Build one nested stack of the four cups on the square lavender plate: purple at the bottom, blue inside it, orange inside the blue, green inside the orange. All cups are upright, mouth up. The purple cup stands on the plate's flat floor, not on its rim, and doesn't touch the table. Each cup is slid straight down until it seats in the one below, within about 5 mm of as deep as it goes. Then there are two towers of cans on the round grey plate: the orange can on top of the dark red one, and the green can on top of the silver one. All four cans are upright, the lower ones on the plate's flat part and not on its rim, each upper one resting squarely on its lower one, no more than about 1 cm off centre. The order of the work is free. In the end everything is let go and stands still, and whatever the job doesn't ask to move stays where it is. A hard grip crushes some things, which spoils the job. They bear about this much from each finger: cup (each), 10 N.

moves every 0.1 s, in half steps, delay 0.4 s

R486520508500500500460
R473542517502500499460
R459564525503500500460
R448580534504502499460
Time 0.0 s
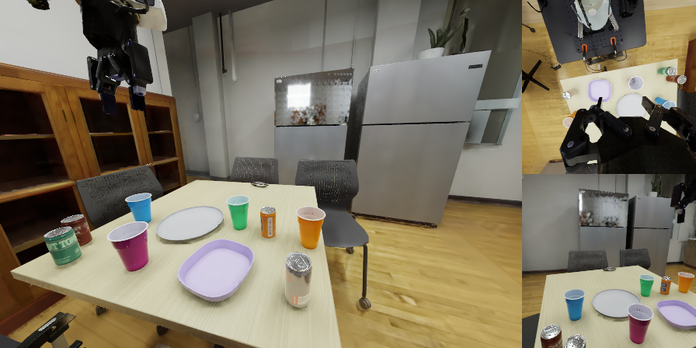C515 R437492338498600491409502541087e419408227

R449576532506502501468
R448576534506502501477
R448576534506502501487
R448574534506504501500
R445578533504504502500
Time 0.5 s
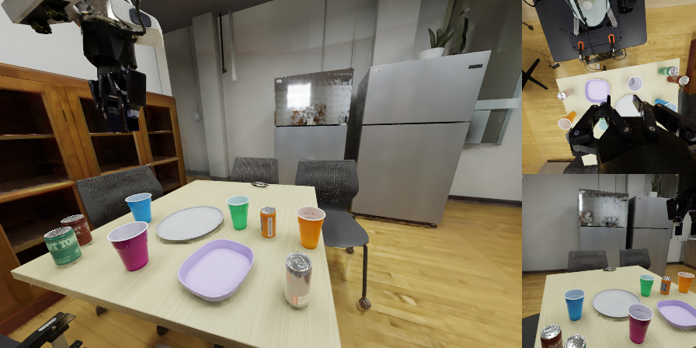C515 R433500341499600492408503540048e419407230

R445582533504504502500
R448580534504504502500
R448584534504504502500
R449584532507504502500
R451584531507504502500
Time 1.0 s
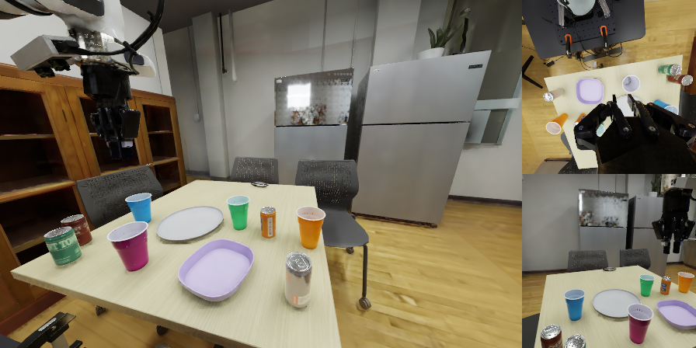C515 R424514346500600494408503540030e420406238

R456586528506502501500
R459590525
R463588524
R469592523504502499500
R474594522
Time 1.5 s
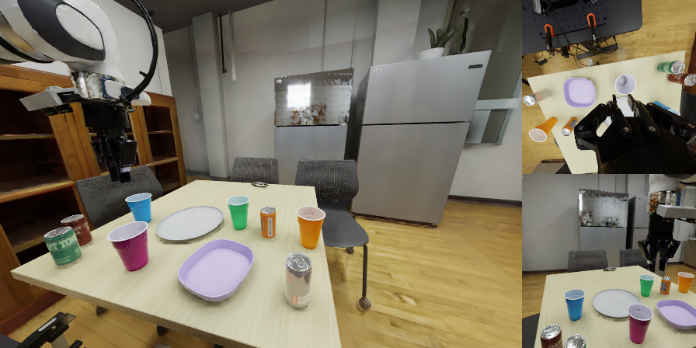C515 R416529351500600496408501540030e421405249

R479590518
R485568513
R488558511504502499500
R492548509
R494542509
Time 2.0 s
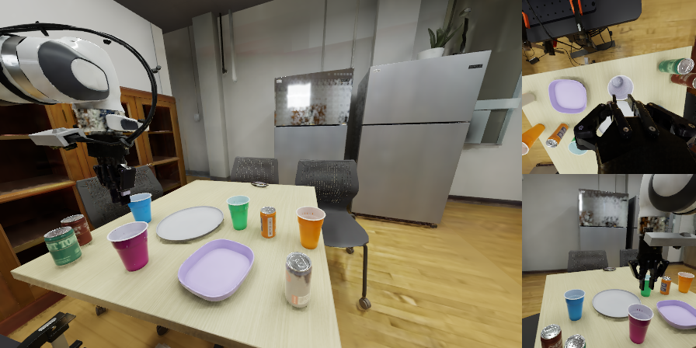C515 R410545355499600498409500540030e422407263

R496538505
R498534504
R498528504
R501524504
R502522506
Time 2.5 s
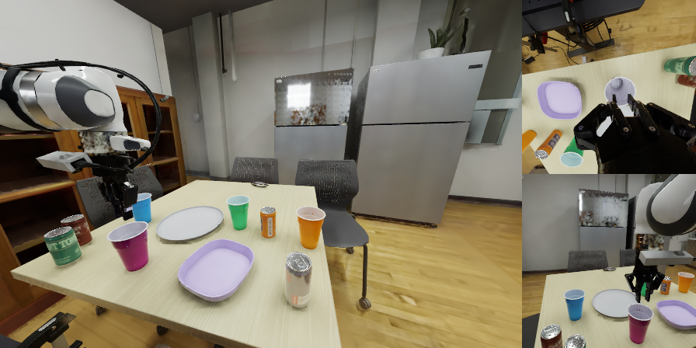C515 R408555356499600498409500541030e424410273

R502522506
R502520506
R502514506
R502508506
R500502507
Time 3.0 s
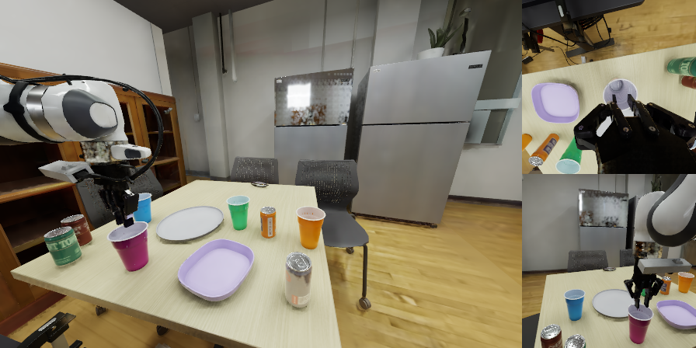C515 R408560356499600498409500541030e425411277

R500500507
R499500506
hold
hold
hold
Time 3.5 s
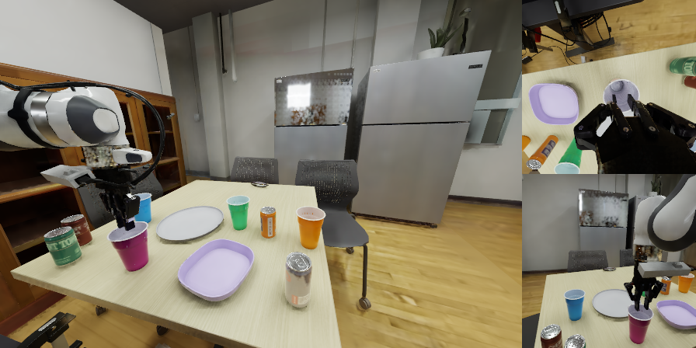C515 R408562356499600499409500541030e425412279

R501506502
R501512504
R499514506
R498518507
R496518508
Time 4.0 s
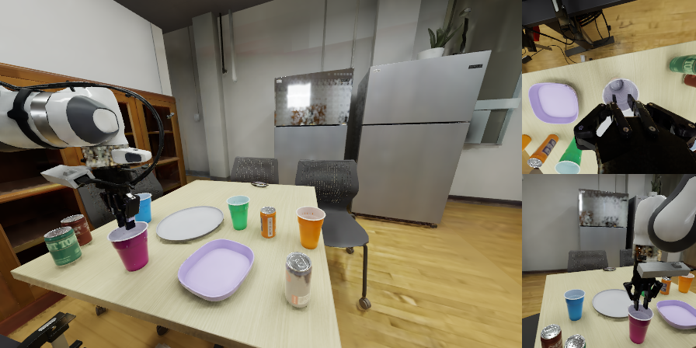C515 R408562356500600500409500541030e425412279

R496518508
R498518507
R499520506
R499518506
R498516504500500500524
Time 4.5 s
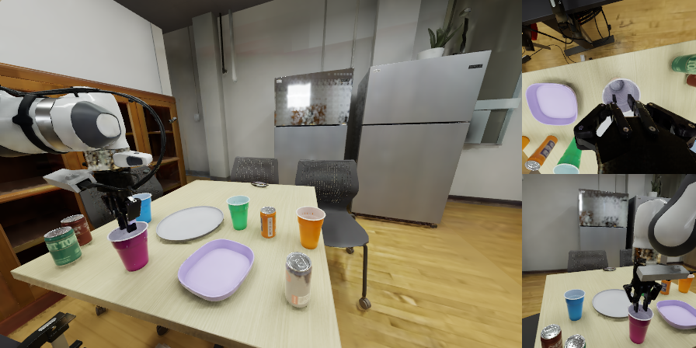C515 R408565357500600500409500541030e425413282

R498514504500500500524
R498512504500500500520
R498508504500500500511
R501510504
R501512504
